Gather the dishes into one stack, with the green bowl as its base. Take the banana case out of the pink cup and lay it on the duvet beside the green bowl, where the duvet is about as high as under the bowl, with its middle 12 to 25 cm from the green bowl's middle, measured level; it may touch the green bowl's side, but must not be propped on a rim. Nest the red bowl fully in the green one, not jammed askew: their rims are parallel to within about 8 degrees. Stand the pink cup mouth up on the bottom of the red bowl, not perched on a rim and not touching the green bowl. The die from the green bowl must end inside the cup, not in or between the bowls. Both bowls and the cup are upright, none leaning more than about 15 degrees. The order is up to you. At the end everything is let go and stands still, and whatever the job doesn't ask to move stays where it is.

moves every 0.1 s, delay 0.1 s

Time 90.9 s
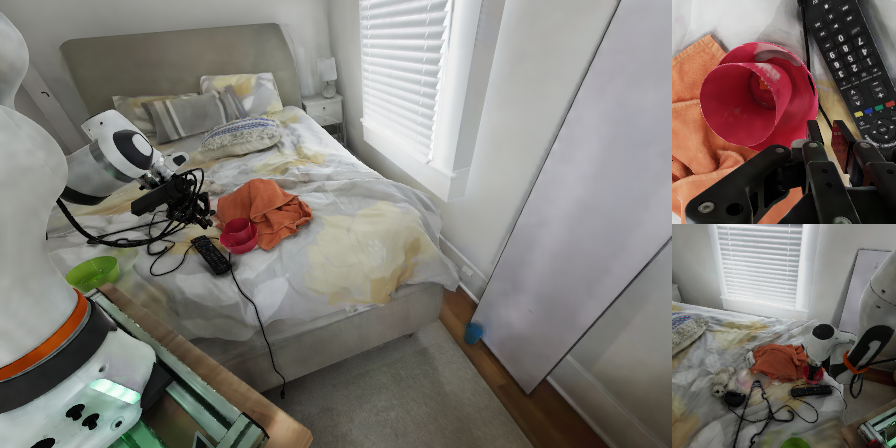C535 R395612413529595513407531480016e369460339

R506522503
R508530504
R509535506
R507534508
R506532508
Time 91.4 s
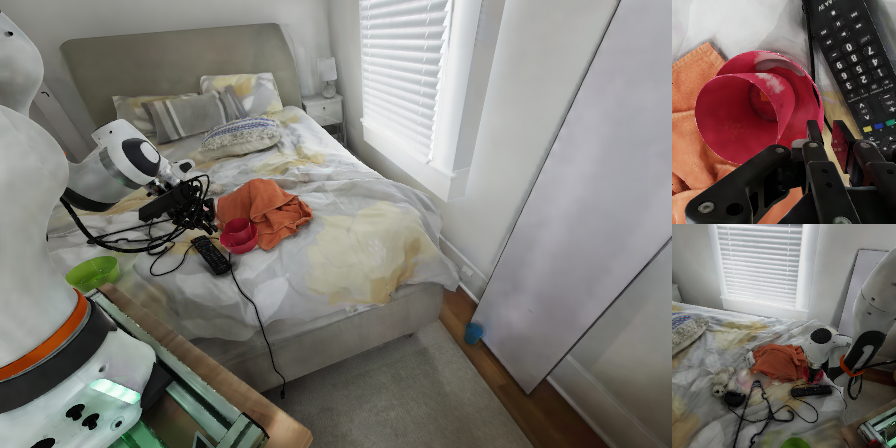C535 R398619413531594511408533480016e368464344

R503527508502499503500
R502524508502500503500
R500517507502500503500
R498511506502500503500
R496506505502500503500
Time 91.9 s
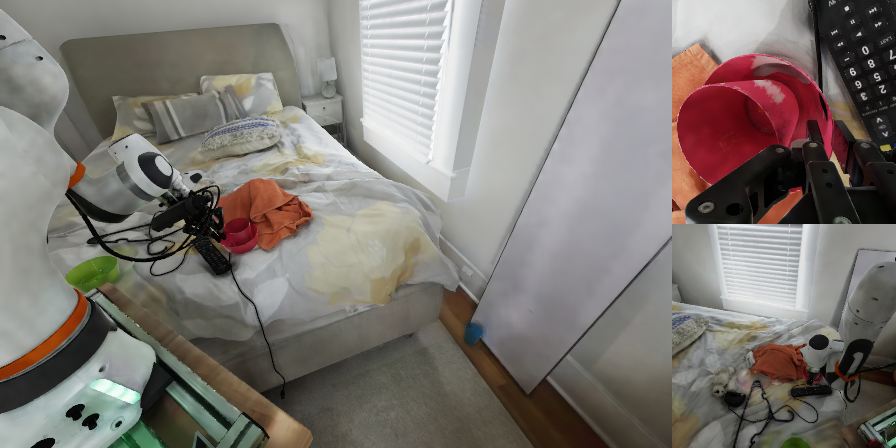C535 R401627414532594510408533479016e367471350

R495504504502500503500
R495503503502500503483
R496504502502500503483
R497503501502500503486
R499502500
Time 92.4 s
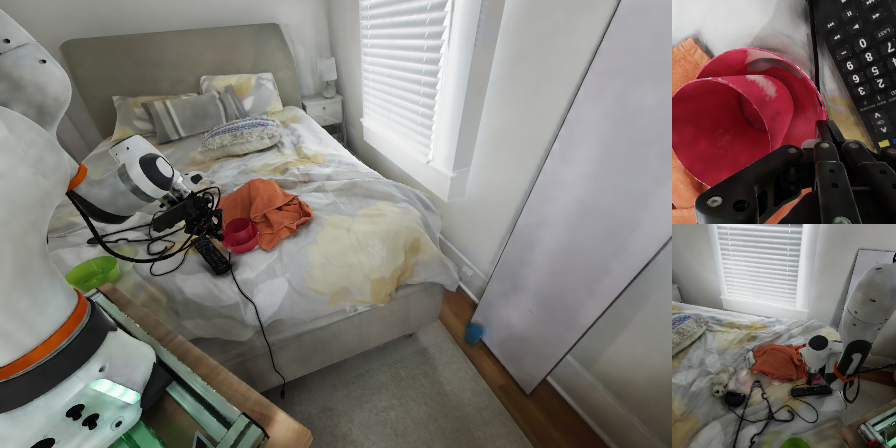C535 R400627415530595511407532480003e367471351

hold
R500502499
R500502499
R500502499
R500502499
R500502499
R500502499
R499489498
R497477498500497501498
R492462496500495501498
R487447492499493501498
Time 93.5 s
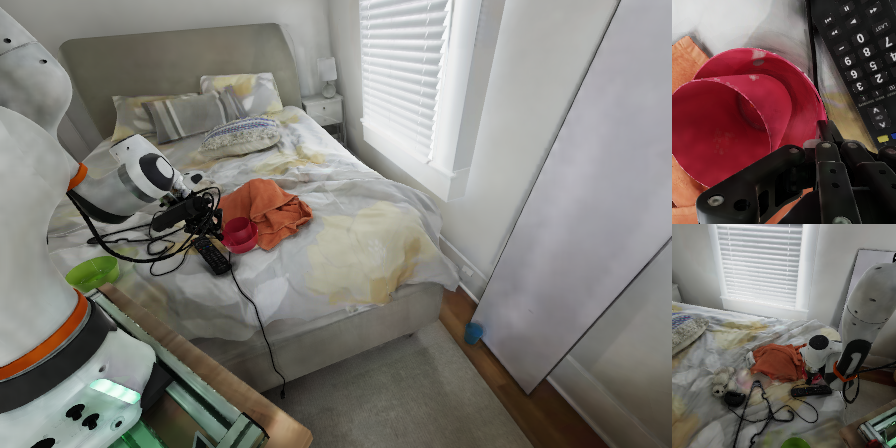C535 R399626416530595512407532481002e368470350

R475441483498490501498
R464440473496488501498
R457453466495488502498
R454466462495489502498
R459478464495491501498
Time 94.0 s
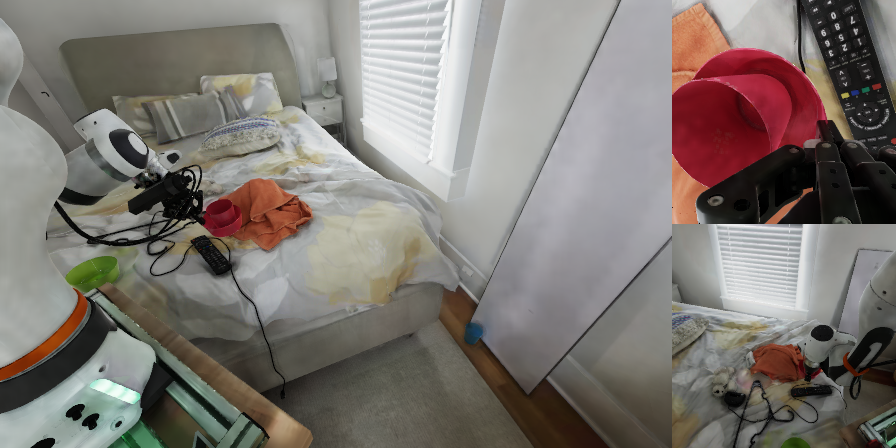C535 R388610415527595517410531471002e367460338

R462485466496491500498
R462489469496492500498
R463490470497493500498
R462490471497494500498
R461489471497494500498
